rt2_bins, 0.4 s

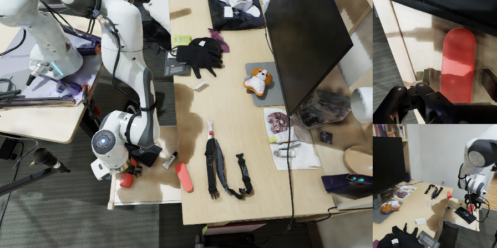R 360 -394 -57, 0 1 -100, 100 -2 0, 68. Camera 638 -613 919, -8 44 -89, 98 18 0

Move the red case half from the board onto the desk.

0 128 128 128 128 128 128 56
